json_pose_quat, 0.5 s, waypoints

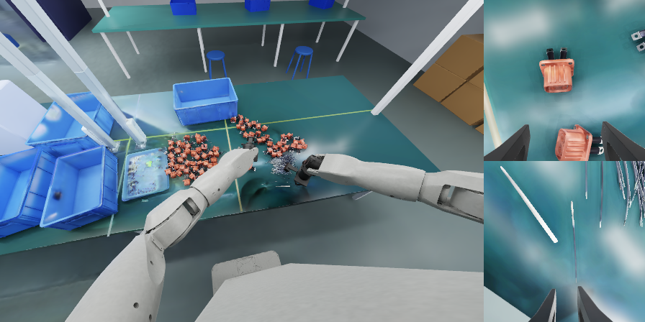R 467 -348 64, 4 3 -100, 73 -69 0, 17. L 678 -113 88, 44 -15 -88, -33 -95 0, 57. Base. Head -12 57. Camera 170 45 852, 53 -12 -84, -20 -98 2
{"right": {"position": [0.467, -0.348, 0.064], "rotation": [0.008, -0.918, -0.396, -0.023], "gripper": 0.017}, "left": {"position": [0.678, -0.113, 0.088], "rotation": [0.039, 0.957, -0.161, 0.238], "gripper": 0.057}, "base": [0.000, 0.000, 0.000], "head": [-0.205, 1.002]}

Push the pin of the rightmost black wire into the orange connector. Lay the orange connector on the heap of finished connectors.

{"right": {"position": [0.463, -0.351, 0.049], "rotation": [0.003, -0.907, -0.421, 0.004], "gripper": 0.018}, "left": {"position": [0.686, -0.115, 0.080], "rotation": [0.038, 0.963, -0.155, 0.217], "gripper": 0.058}}
